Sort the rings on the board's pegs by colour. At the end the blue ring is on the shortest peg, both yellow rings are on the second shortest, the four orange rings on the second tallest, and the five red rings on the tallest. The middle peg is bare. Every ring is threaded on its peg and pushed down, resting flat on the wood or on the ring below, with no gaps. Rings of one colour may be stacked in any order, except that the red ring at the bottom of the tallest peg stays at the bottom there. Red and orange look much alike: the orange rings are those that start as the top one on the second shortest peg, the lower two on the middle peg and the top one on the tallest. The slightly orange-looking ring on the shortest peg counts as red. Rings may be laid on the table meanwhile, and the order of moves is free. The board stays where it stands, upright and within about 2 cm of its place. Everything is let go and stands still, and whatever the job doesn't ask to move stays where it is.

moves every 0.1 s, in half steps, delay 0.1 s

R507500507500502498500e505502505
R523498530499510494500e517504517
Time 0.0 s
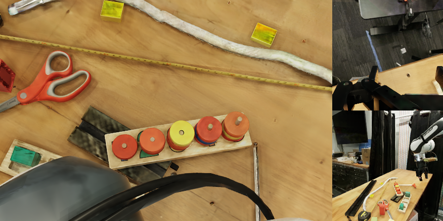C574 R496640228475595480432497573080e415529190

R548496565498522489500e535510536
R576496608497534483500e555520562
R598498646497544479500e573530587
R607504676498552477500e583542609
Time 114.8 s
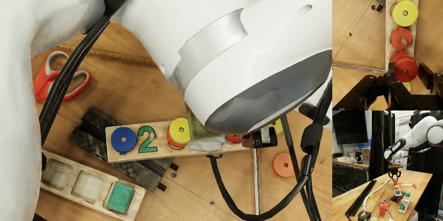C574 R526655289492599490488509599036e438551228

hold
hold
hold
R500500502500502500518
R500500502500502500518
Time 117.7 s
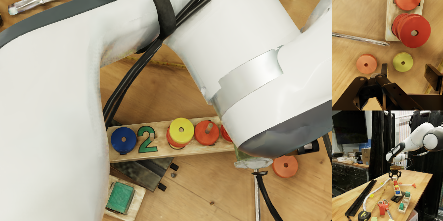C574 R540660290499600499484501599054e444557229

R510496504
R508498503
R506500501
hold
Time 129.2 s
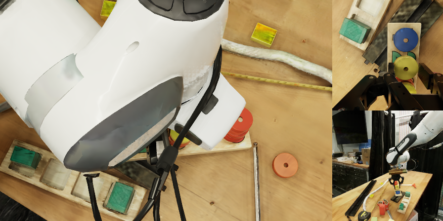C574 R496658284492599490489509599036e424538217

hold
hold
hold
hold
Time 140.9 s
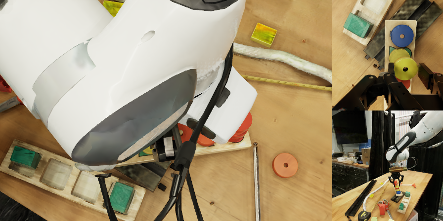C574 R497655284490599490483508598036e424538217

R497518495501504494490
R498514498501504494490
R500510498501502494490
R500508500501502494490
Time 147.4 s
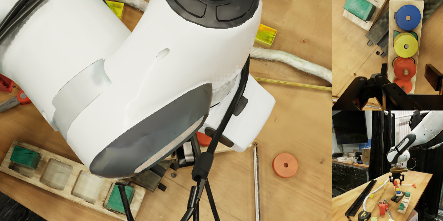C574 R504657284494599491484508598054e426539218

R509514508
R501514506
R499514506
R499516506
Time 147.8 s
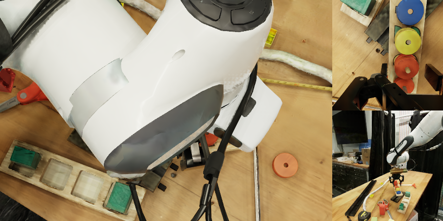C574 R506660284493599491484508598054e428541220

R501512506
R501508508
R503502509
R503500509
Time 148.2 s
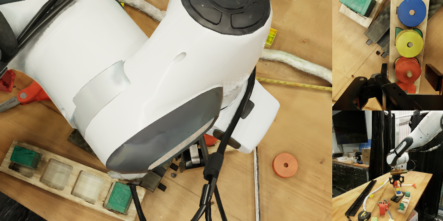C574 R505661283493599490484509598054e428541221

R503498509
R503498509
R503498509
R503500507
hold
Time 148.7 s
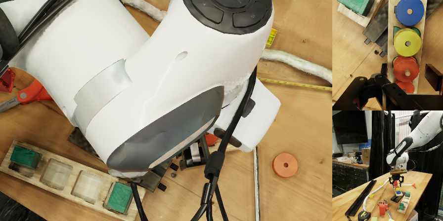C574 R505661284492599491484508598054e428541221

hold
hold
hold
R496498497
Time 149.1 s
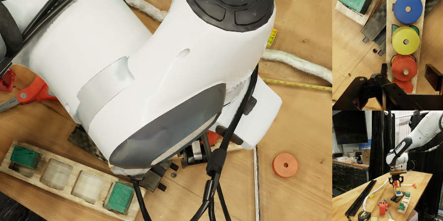C574 R506662285493599491484508598054e429542222

R496498497
R496498497
R498498498
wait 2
R498498498500500500469
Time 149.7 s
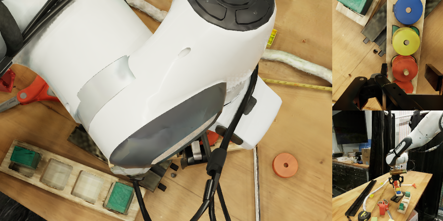C574 R506662285492599490484508598054e429542222

R498500498500500500469
R498500498500500500471
R498500498500500500480
R498500498500500500487
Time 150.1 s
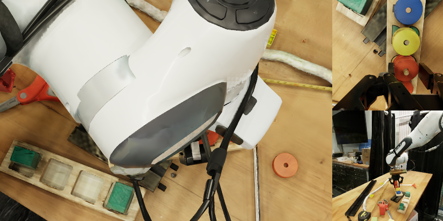C574 R506662285492599490484508598036e429542222

R498500498500500500487
R498500498500500500487
hold
R498494498498500502490
R498490498
R500482498
R504472501
R504464503
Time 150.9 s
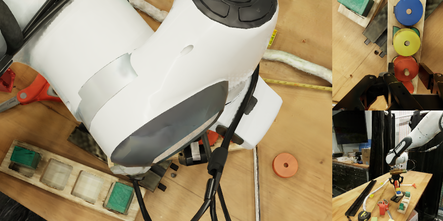C574 R505661284491599489484509598036e429542222

R505456505
R505454505
R506452503
R506454503
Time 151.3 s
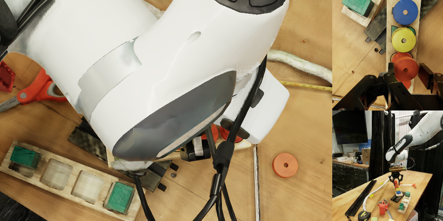C574 R506656285490599490484508598036e428541220

R506454501
R514454502
R522454504
R543462507497500493490
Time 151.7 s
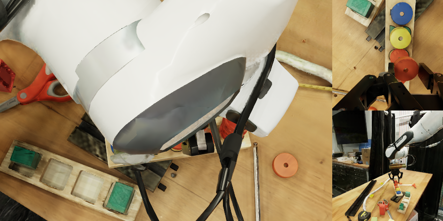C574 R506650286490599491484507598036e427540219

R559470510497500493490
R556484507497500495490
R548512504
R536534504
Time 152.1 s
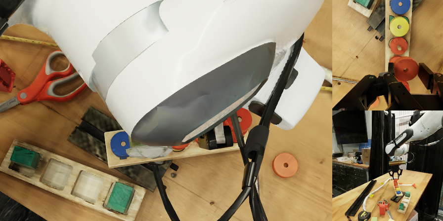C574 R511644287491599492484507599036e429541219

R526544504
R521542508
R522534512
R520524513
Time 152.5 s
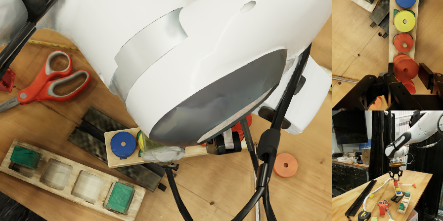C574 R513649285490599489484509598036e431543222

R518520513
R516522513
R514524512
R513526510
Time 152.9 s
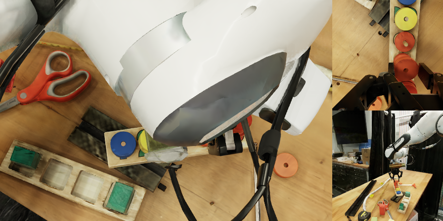C574 R514651285490599489484510598036e431544223

R513522510
R511518510
R511512510
R511510510
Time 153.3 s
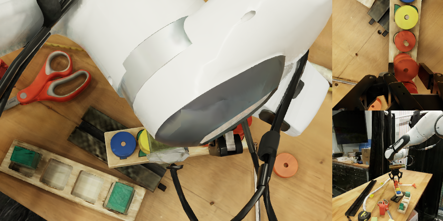C574 R514653285490599489484510598036e432544223

R511508510
R509508510
R507508509
R503508507
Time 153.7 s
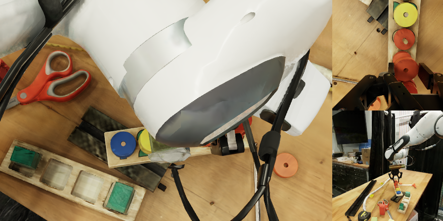C574 R515654286491599489484509598036e432545224

R501504504
hold
hold
hold
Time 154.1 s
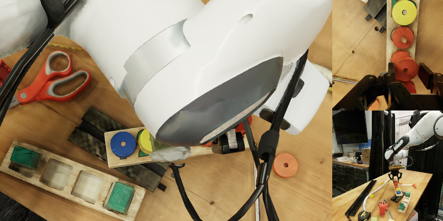C574 R516655287492599490484509598036e432545224

hold
R502500500
R502502500
hold
hold
hold
hold
hold
R502502500
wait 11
R500506500
R498510498
R498510498
R500508500
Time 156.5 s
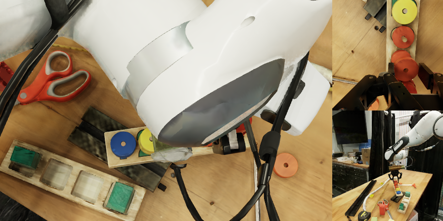C574 R516656287492599490484509598036e433545224

R500504500
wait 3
R500504500
R498508498
R498516498
R498520498
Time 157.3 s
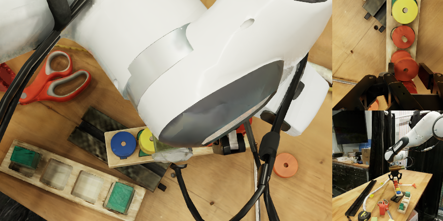C574 R516657287492599490484509598036e433546225

R498520498
R497522495
R495522495
R495520495
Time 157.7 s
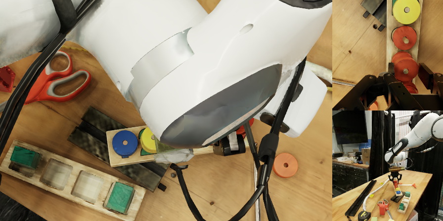C574 R517659287492599490484509598036e434547226

R493518495
R493516495
R493510495
R493506495
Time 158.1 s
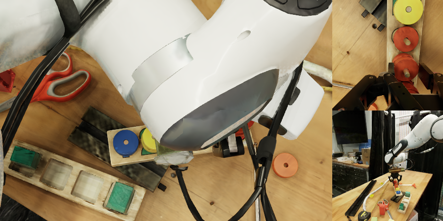C574 R517662287492599489484509598036e434547226

R493504495
R493502495
R493502495
R492502497
R492500497
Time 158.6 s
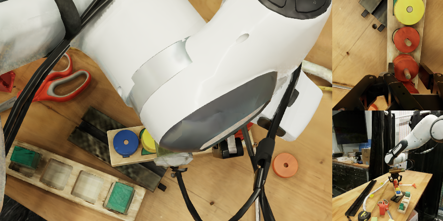C574 R516662287492599490484509598036e434548227

R494498497
R494498497
R494498497
R494498497
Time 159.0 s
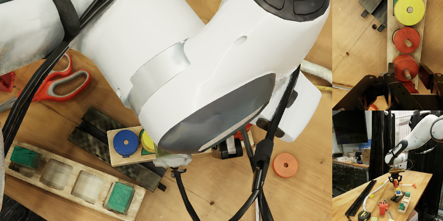C574 R516663286492599490484509598036e434547226

R496498497
hold
hold
hold
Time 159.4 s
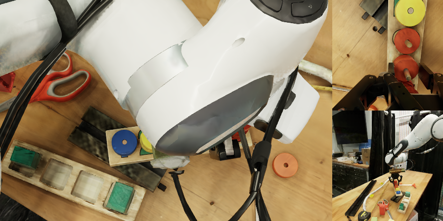C574 R516662286492599490484509598036e434547226

hold
R502498500500500498518
R502498500500500498518
R502498500500500498518
R502498500500500498511
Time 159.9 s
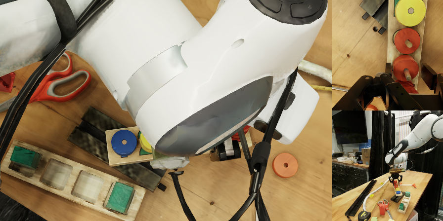C574 R516662286492599490484509598047e434547226

R502490502
R502484502
R488472500
R474462500
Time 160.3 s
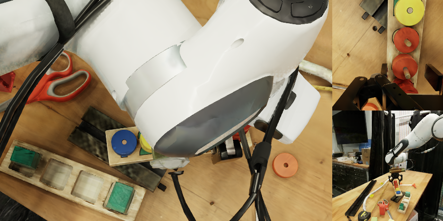C574 R516661286493599491484508598054e433546225

R458478495
R449492490
R450506486494502501500
R458514485494504499500
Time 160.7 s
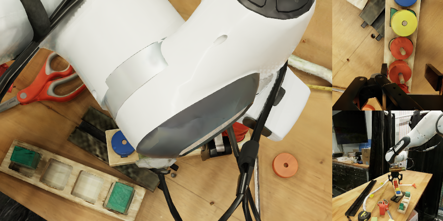C574 R511658287492599492483506598054e431543223

R470514487494506497500
R484514489495506495500
R493514491495504495500
R499516494495504495500
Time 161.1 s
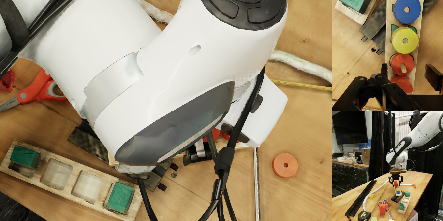C574 R506661286490599492483507598054e429542222

R501518494495504495500
R503518496495504495500
R503516496495504495500
R504512499495504495500
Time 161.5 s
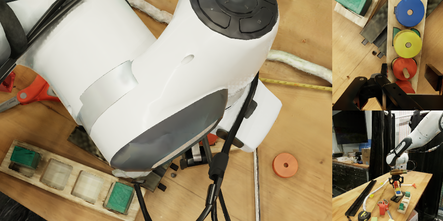C574 R505663285491599492483507598054e429542222

R506508501495504495500
R508506501495504495500
R508504501495504495500
R506504501496504497500
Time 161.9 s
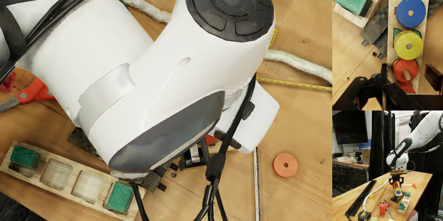C574 R505663284491599491484507598054e429542222

R506504501
R508504501
R508504501
R508502501
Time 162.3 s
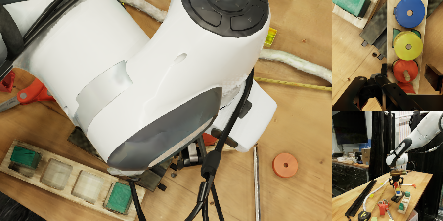C574 R505664284492599490485508599054e429542222

R506500501
R504498503
hold
hold
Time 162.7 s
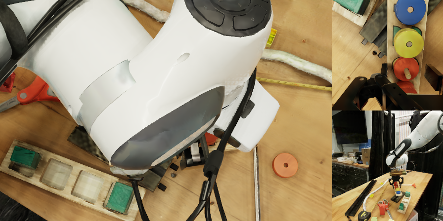C574 R506664285492599490485509599054e429543223

hold
hold
hold
R498500498500500500469
R498498498500498500469
